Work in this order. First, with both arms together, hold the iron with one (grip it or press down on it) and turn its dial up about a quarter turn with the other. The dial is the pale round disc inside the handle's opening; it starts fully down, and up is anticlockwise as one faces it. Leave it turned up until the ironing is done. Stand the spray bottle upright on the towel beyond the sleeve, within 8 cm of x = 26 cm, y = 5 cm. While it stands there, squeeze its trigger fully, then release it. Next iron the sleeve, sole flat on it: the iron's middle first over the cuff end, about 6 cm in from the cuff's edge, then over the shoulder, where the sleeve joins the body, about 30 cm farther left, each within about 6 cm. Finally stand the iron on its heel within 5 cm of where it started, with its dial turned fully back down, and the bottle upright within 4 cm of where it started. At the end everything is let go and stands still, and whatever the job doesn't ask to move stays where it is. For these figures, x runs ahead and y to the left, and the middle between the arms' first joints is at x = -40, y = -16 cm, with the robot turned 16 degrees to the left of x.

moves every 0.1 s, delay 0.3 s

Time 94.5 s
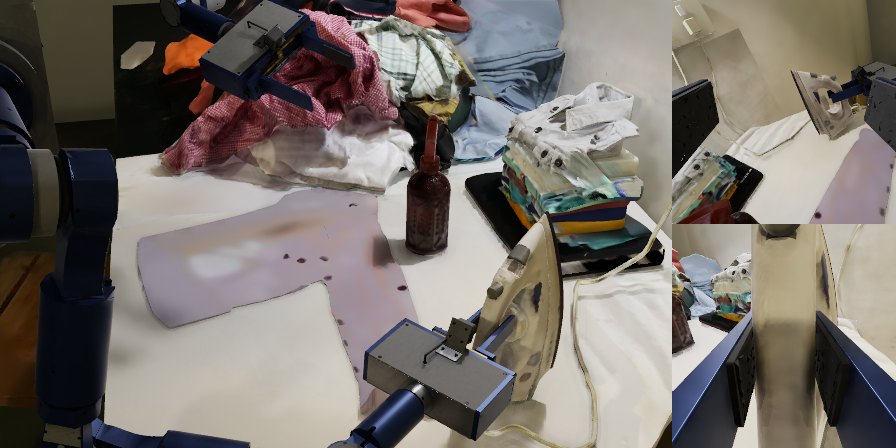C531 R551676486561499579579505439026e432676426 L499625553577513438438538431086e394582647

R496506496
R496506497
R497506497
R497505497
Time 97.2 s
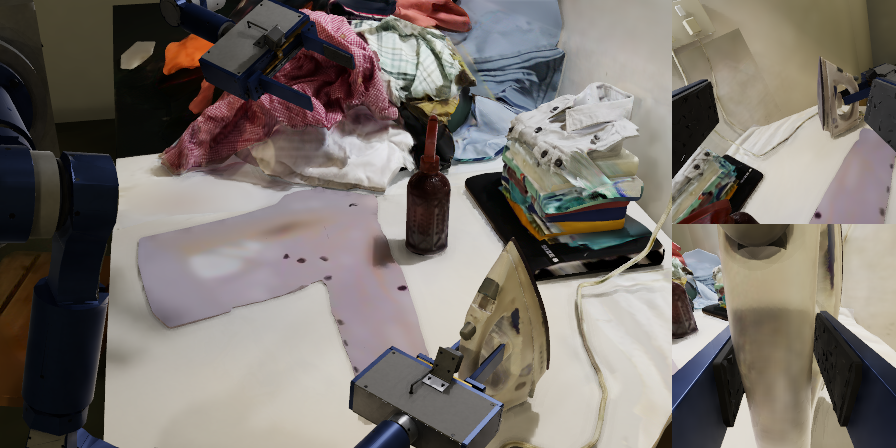C531 R547682480561500579579506439033e428676423 L499625553577513438438538431086e393582647

R494492492500500500518
R488483484499500500528
R482476476500500500522
R479471472500500500515
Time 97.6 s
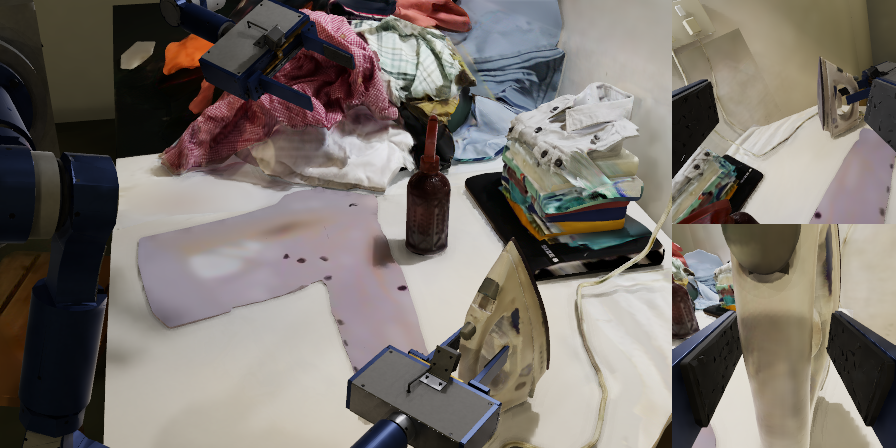C531 R545680479561500579579506439053e427676421 L499625553577513438438538431086e393582647

R477469470500500500508
R486482482
R497496495
hold
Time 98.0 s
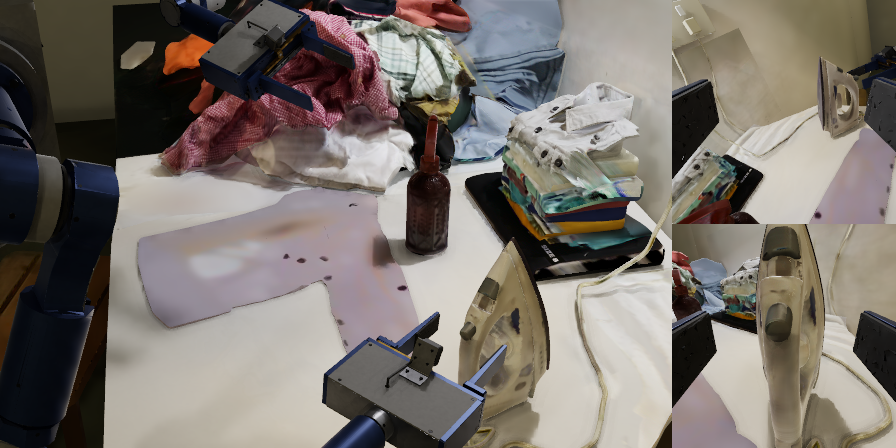C531 R538669468561500579579507439084e421676415 L499625553577513438438538431086e393582647

hold
L501500499499499500500e501503500
L506500497496498499500e505509498
L514501496492497499500e510518495
L521501495489494498500e514528492
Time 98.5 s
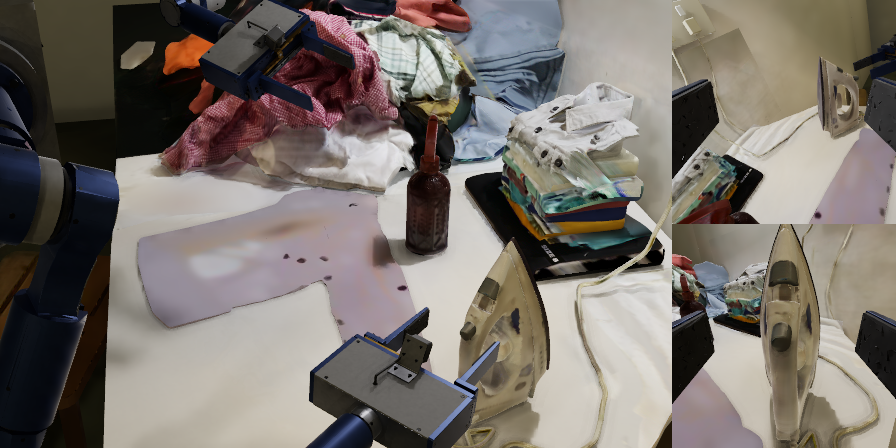C531 R536666465561500579579506439086e418675412 L500625554578513438439538431086e394584647

L526504498487490498500e517536489
L530511505485487499500e517543486
L534520513485483501500e515549483
L534531521486479503500e512553479
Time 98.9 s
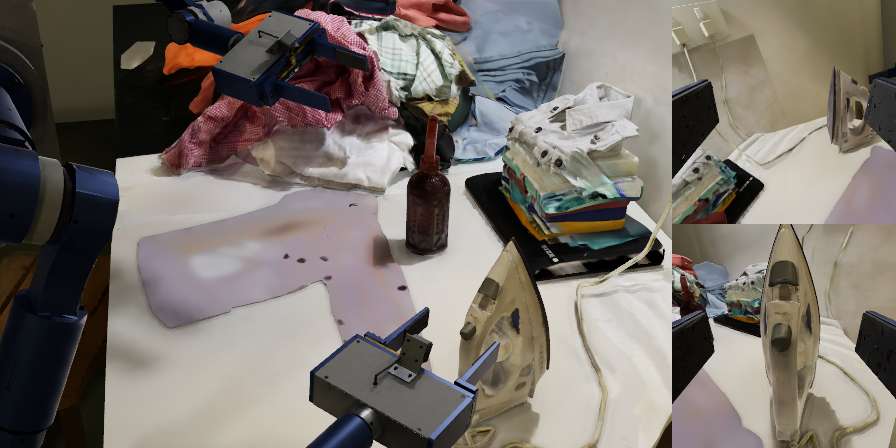C531 R536666465561500579579506439086e418675412 L506625552582504443445531423086e398592645

L530545529487476506500e509555476
L523559535489475509500e504554474
L513571537492475513500e500552473
L502577534494476515500e496547473
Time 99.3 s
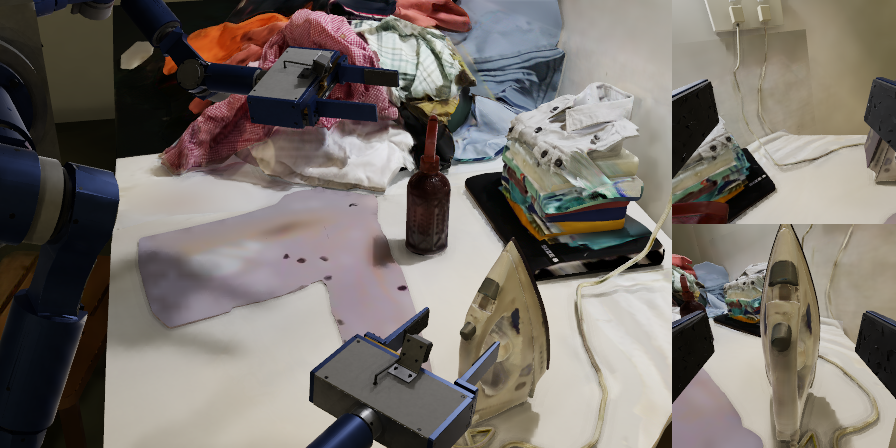C531 R536666465561500579579506439086e418675412 L520634560594495467468513406086e404612637

L492577529495479516500e494541474
L486571523497483516500e493534478
L486556516498487513500e494525482
L489535508499493508500e496515489
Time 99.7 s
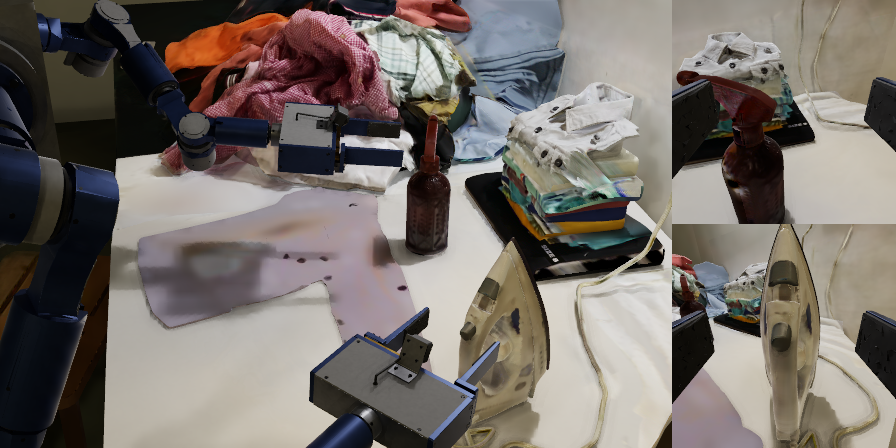C531 R536666465561500579579506439086e418675412 L524666576599513505505500400086e403633626

L495514502500498504500e498506496
L498504501
L499502500
L499503500
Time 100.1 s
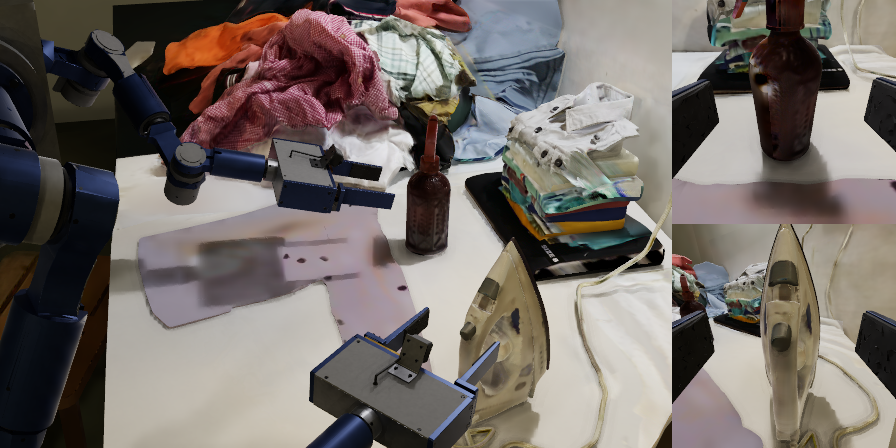C531 R536666465561500579579506439086e418675412 L520681580595525516517500401086e401641620

L499502500
hold
hold
hold
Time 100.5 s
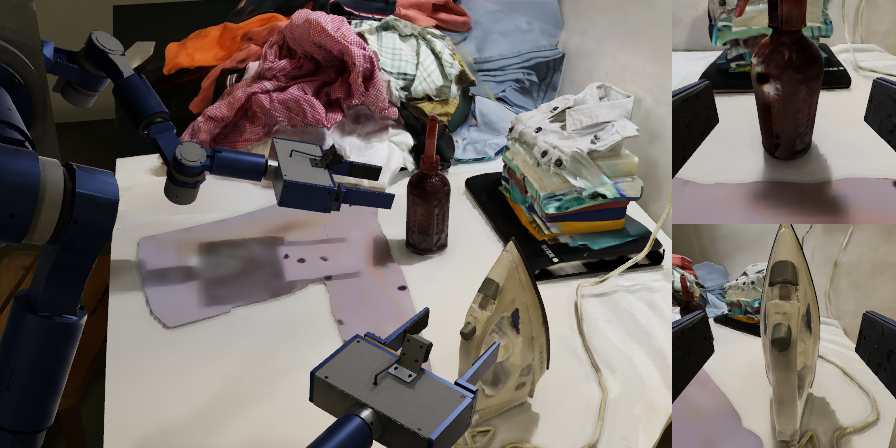C531 R536666465561500579579506439086e418675412 L520681581595526516517500401086e401641620

L505504502
L510507502
L512507502
L512507501
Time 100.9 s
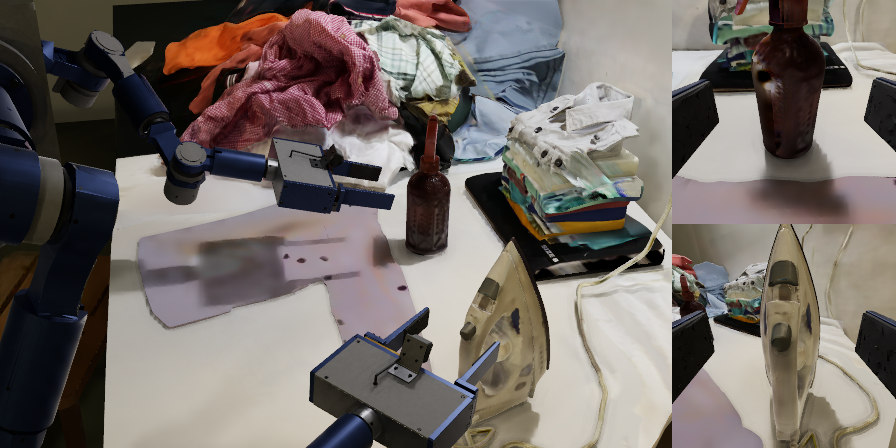C531 R536666465561500579579506439086e418675412 L521681581595526517517501402086e401641620

L509505501
L509505500
L511507501
L512507501
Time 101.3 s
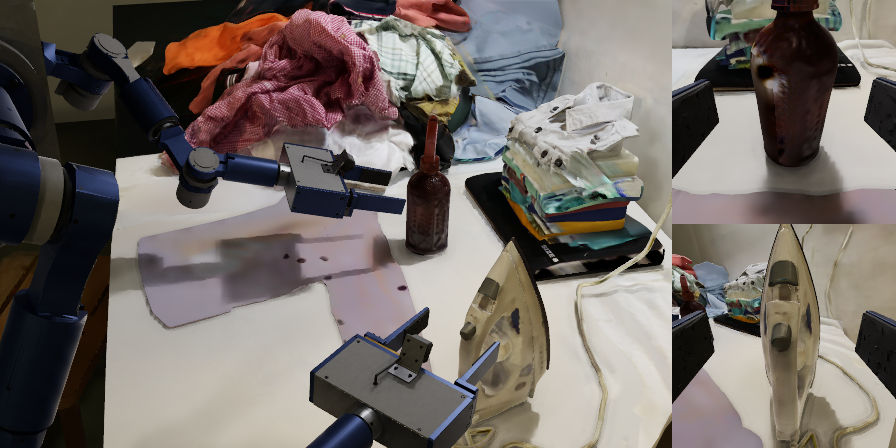C531 R536666465561500579579506439086e418675412 L525685583595526518518501402086e403641617

L511507501
L509506501
L508504501
L509502501
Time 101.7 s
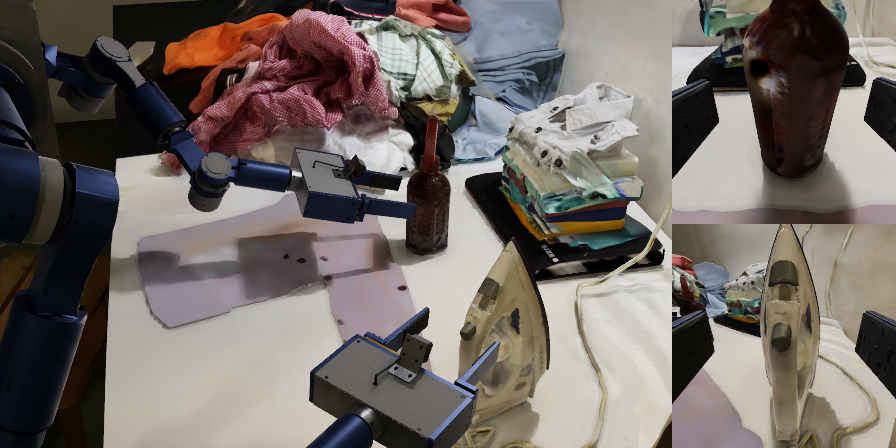C531 R536666465561500579579506439086e418675412 L530688583595526517518501402086e405641614

L509502501
L508502501
L507502500
L506502500
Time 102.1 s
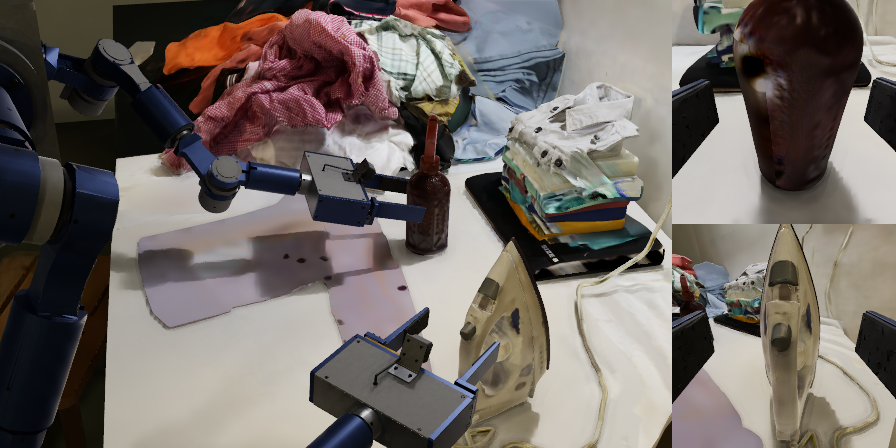C531 R536666465561500579579506439086e418675412 L534689584595526517518501402086e407641611

L506502500
L505501500
L505501500
L504501501
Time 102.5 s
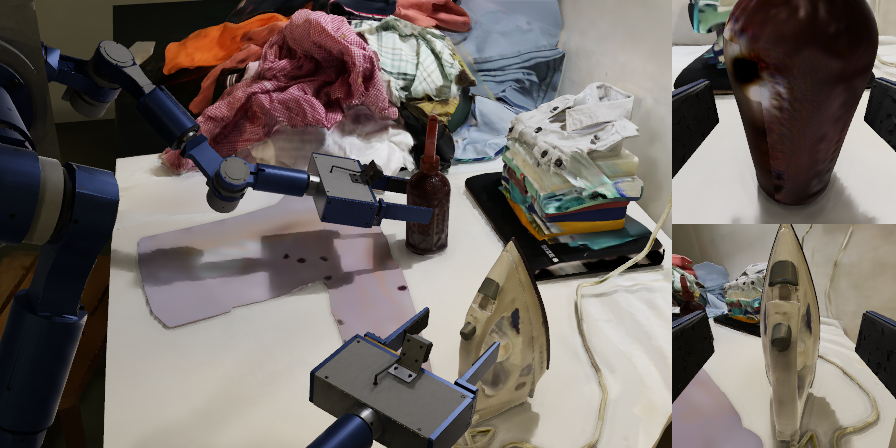C531 R536666465561500579579506439086e418675412 L537690585595526517518501402086e408641608

L504501500
L504501500
L504501500
L504501500
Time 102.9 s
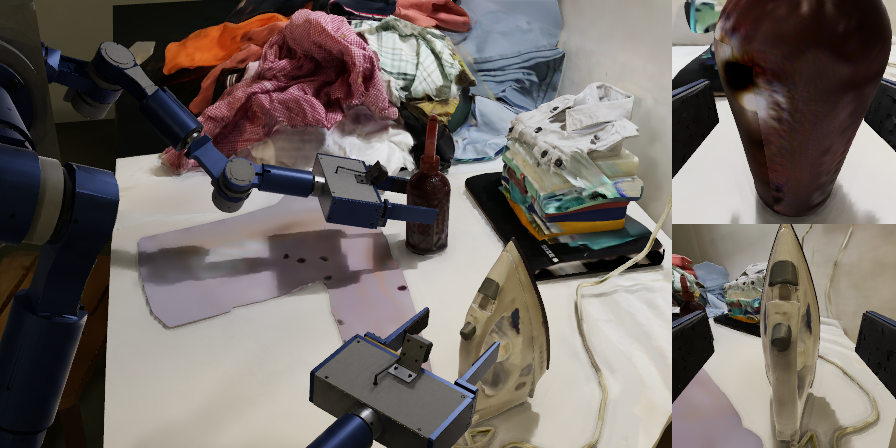C531 R536666465561500579579506439086e418675412 L538690585595526517518501402086e409641607

L504501500
L504500500
L504501500
L504501500
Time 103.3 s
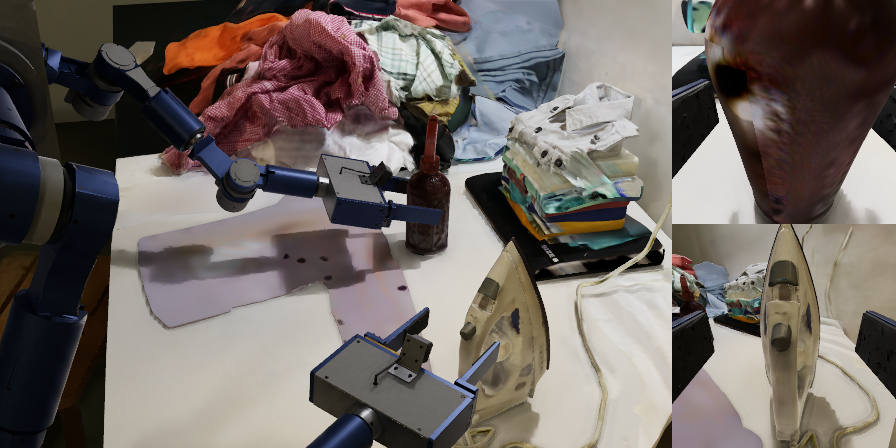C531 R536666465561500579579506439086e418675412 L540691585595526517518501402086e409641605

L503501500
L502501500
L501500500500500500474
L500500499500500500474
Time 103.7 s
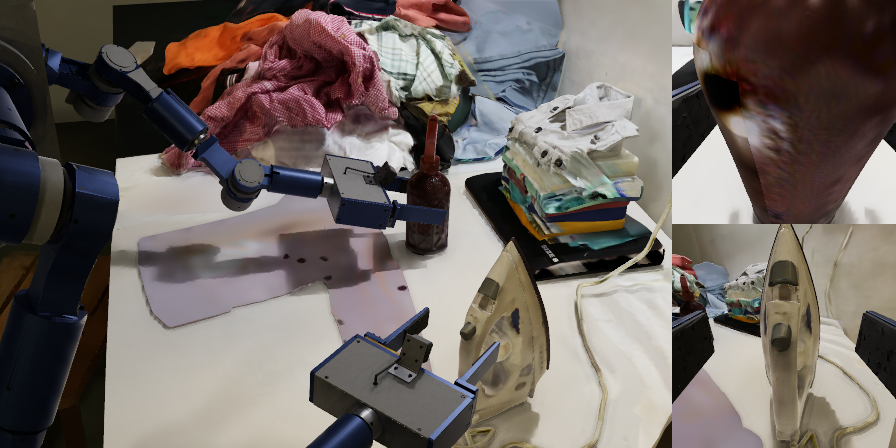C531 R536666465561500579579506439086e418675412 L542691585595526517518501402086e410641604

L500500499500500500488
L500500500500500500490
L500500500500500500490
L500500500500500500490
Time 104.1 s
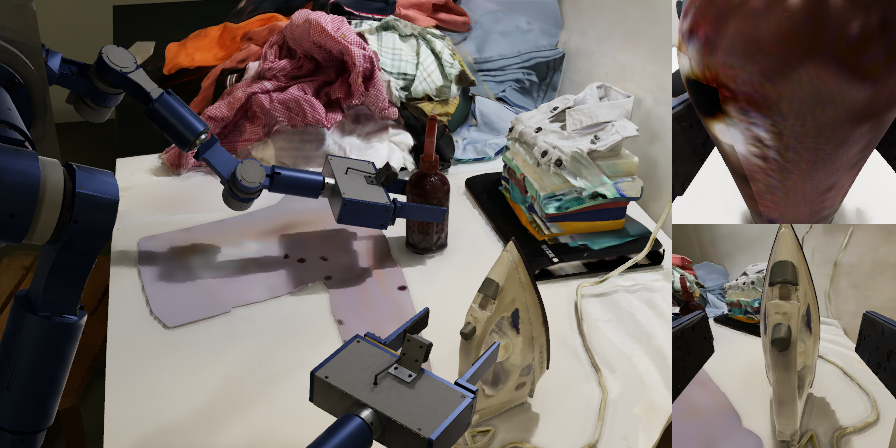C531 R536666465561500579579506439086e418675412 L542691585595526517518501402070e410641603

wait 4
L500494500
L500488500
L497477501
L494469504
L485460508
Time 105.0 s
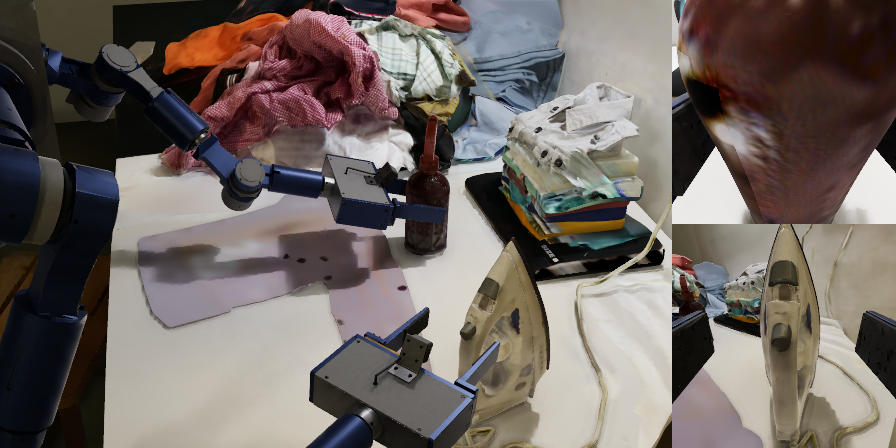C531 R536666465561500579579506439086e418675412 L542690583595527516517500401070e410639606

L478454510
L487471509
L497491505
hold
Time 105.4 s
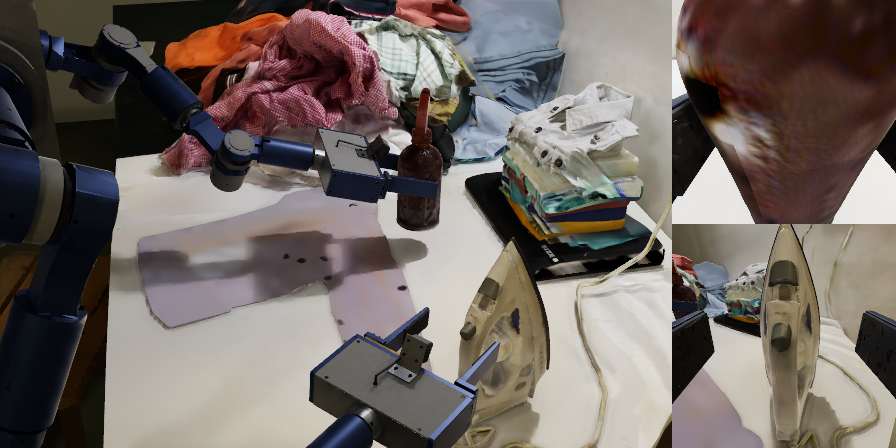C531 R536666465561500579579506439086e418675412 L536674586595527516517500401070e409635615

hold
hold
L497501501500499500490e499501500
L488506505500497500490e496502503
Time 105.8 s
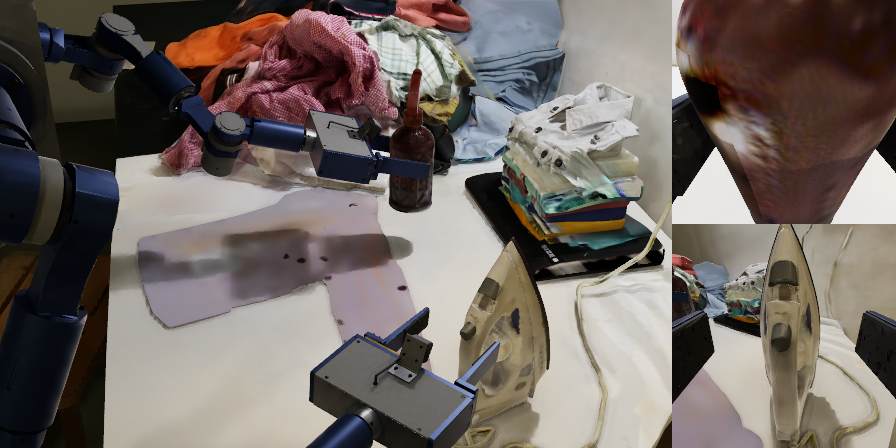C531 R536666465561500579579506439086e418675412 L535672587595527517517501402070e407633620

L476512509501495500490e493503508
L463516514501493500490e489505512
L453518518501491500490e486506514
L445519521501490500490e484506515
L438517522500490500490e483506516
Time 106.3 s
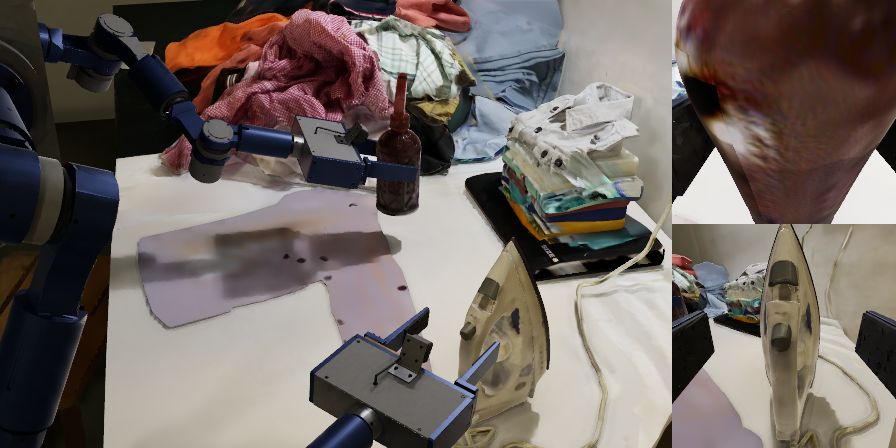C531 R536666465561500579579506439086e418675412 L525676590594526523524501403070e405634622

L435513524500489500490e482505517
L435510524500489500490e482505515
L439507522500490500490e483505513
L447504520500492500490e485504512
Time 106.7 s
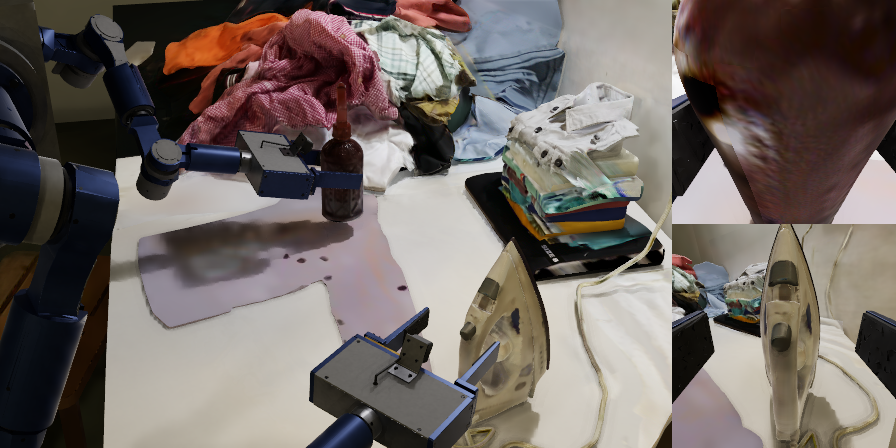C531 R536666465561500579579506439086e418675412 L500683599589526537538501408070e398637628

L460501516500494500490e488502509
L476499510499496500490e493501505
L491499504e498501501
hold
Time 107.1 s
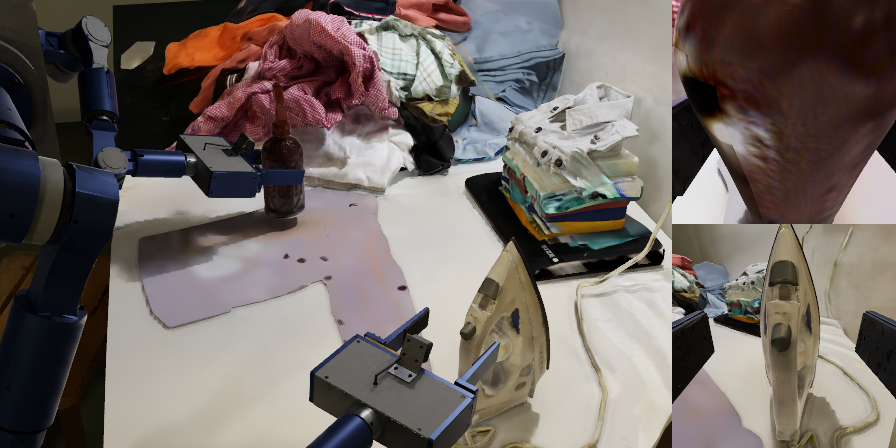C531 R536666465561500579579506439086e418675412 L480685607584526547548501412070e393638633

hold
hold
hold
L500502500
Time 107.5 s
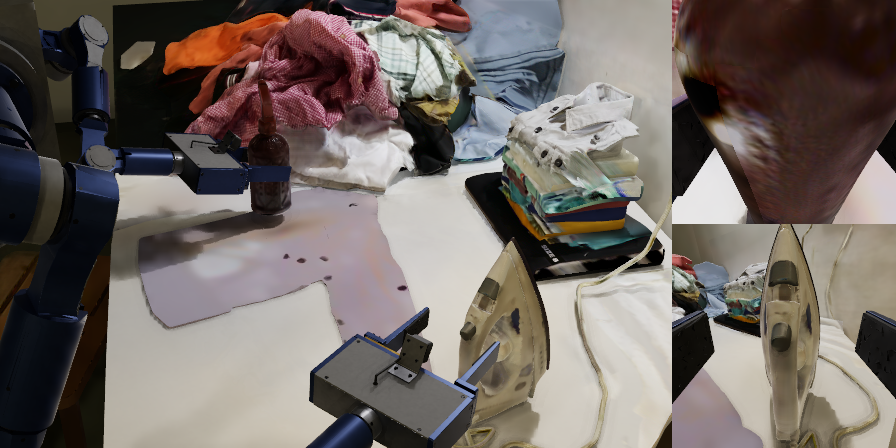C531 R536666465561500579579506439086e418675412 L476685608583527549550500414070e391638634

L500504500
L500505499
L500504499
L500504500
L500504500
L500504500
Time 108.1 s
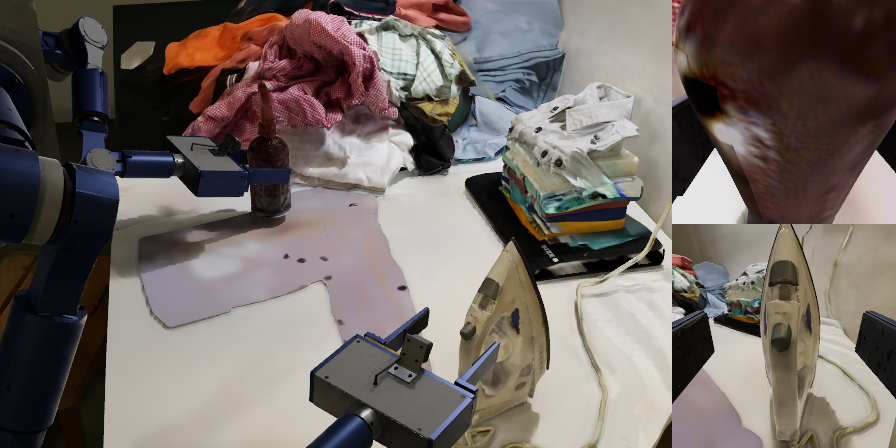C531 R536666465561500579579506439086e418675412 L475686609583527549551500414070e391639634

L500504500
L500504500
L500504499
L500504499
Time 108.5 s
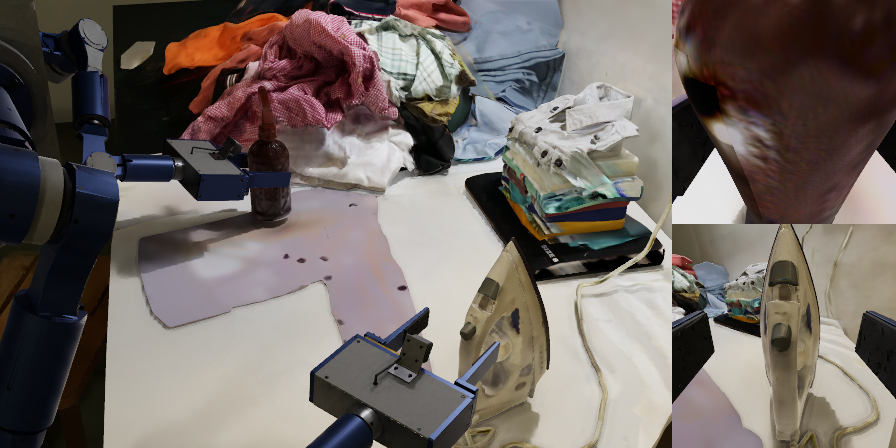C531 R536666465561500579579506439086e418675412 L475688609583527549551500414070e391639633

L500504500
L500504500
L500502500
hold
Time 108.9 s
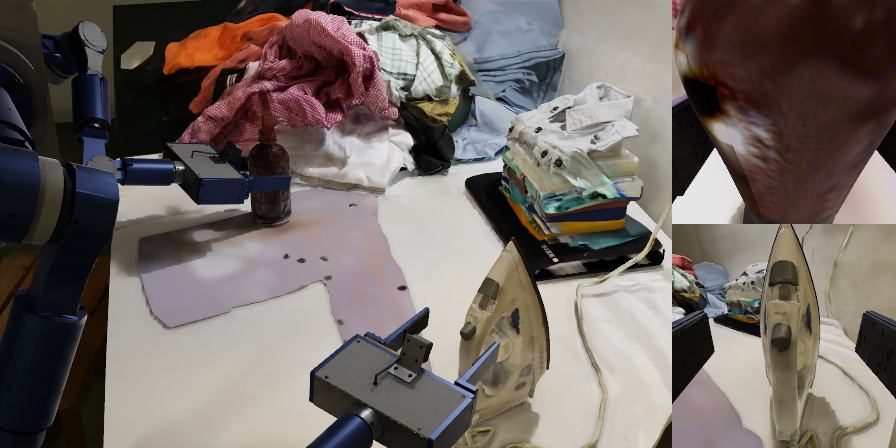C531 R536666465561500579579506439086e418675412 L475689609583527549551500414070e391640633

hold
hold
L500501499500500500517
L500500500500500500517
L500500500500500500508
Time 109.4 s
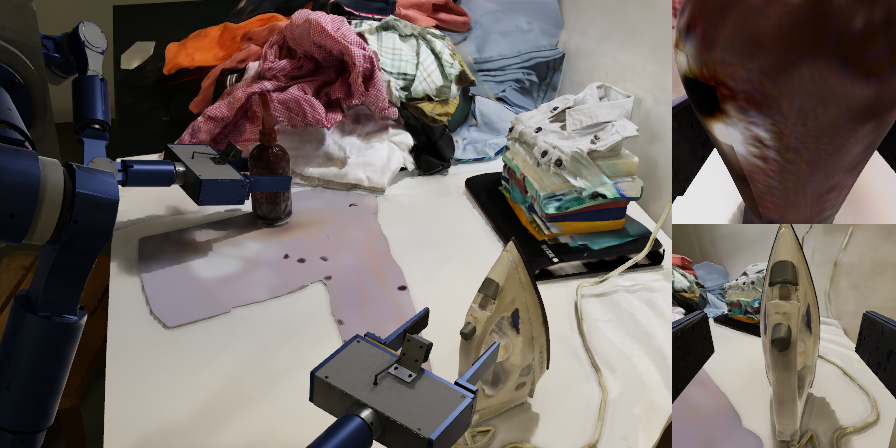C531 R536666465561500579579506439086e418675412 L476690609583526549551500414070e391640633

hold
hold
hold
L492493495
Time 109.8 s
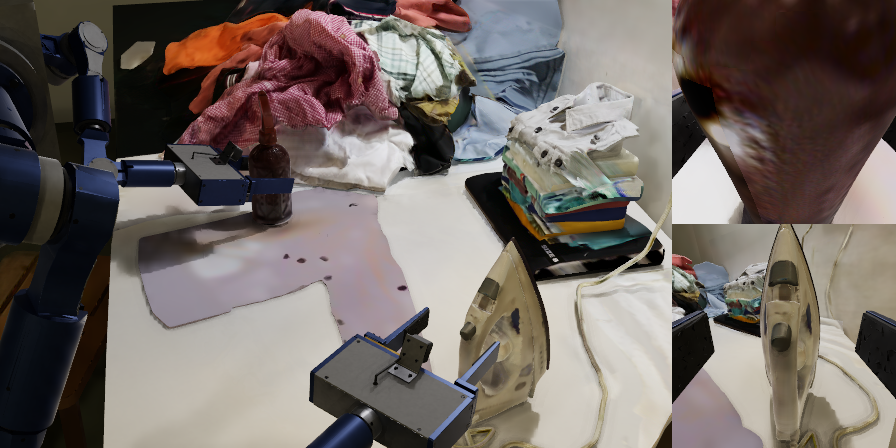C531 R536666465561500579579506439086e418675412 L476690609583526549551500414086e391640633

L485486491
L479481488
L476479486
L475479485
L475479485
L486488491
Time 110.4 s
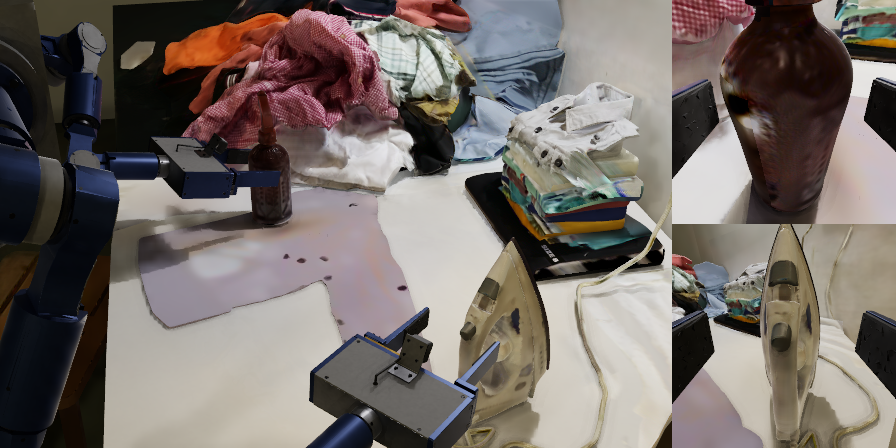C531 R536666465561500579579506439086e418675412 L468682604583526549551500414086e390641632

L496497497
hold
hold
hold
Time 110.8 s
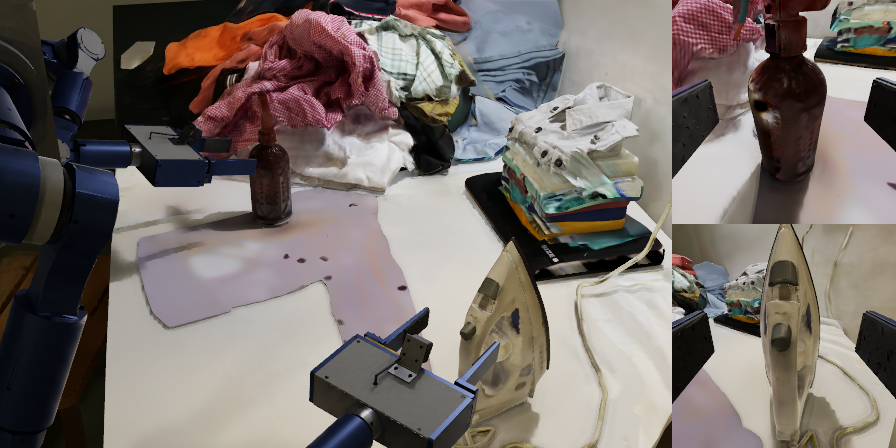C531 R536666465561500579579506439086e418675412 L461676600583526549551500414086e390643631

hold
hold
hold
hold
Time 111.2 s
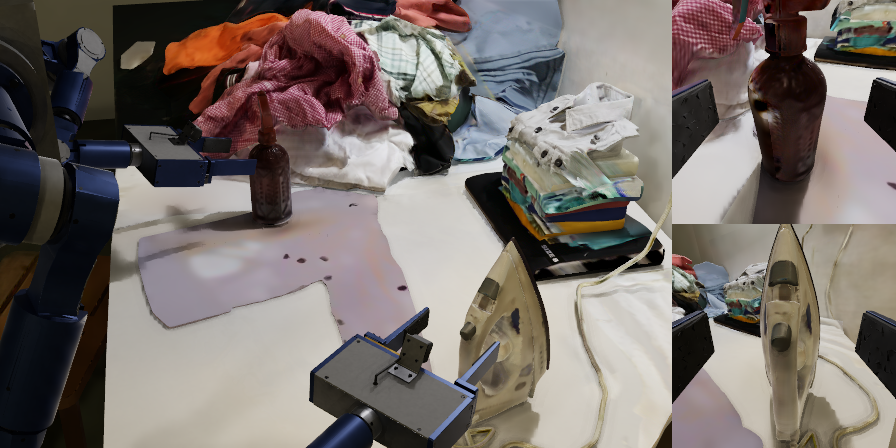C531 R536666465561500579579506439086e418675412 L461676600583526549551500414086e390643631

hold
hold
hold
hold
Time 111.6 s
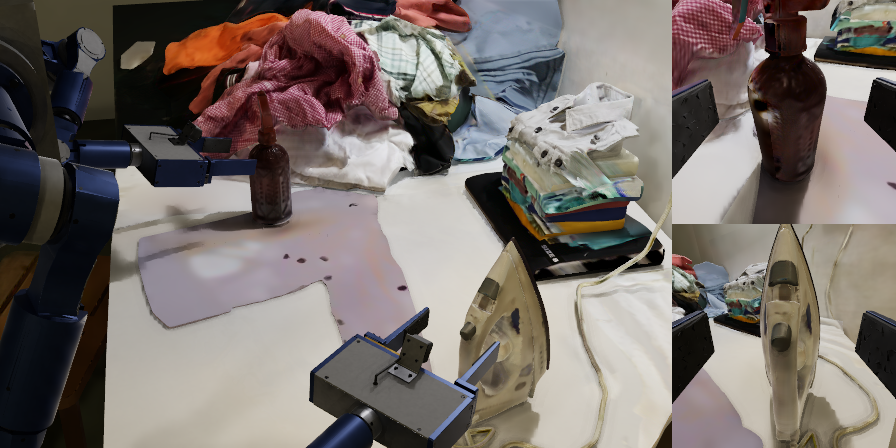C531 R536666465561500579579506439086e418675412 L461676600583526549551500414086e390643631

hold
hold
hold
hold
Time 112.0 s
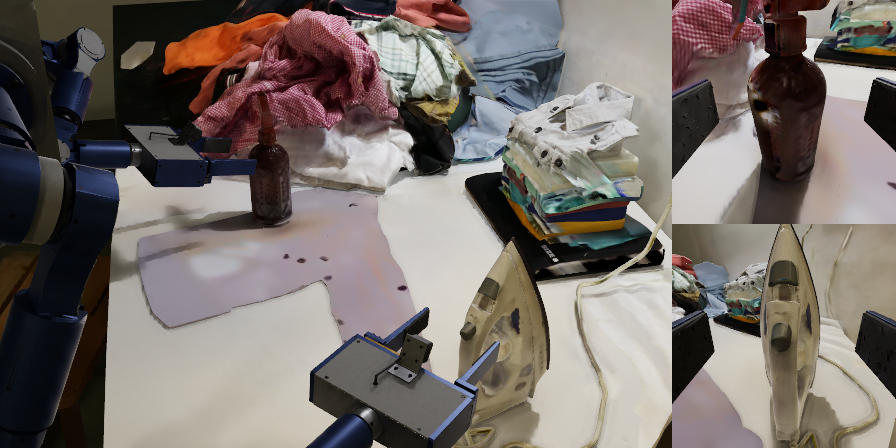C531 R536666465561500579579506439086e418675412 L461676600583526549551500414086e390643631

done
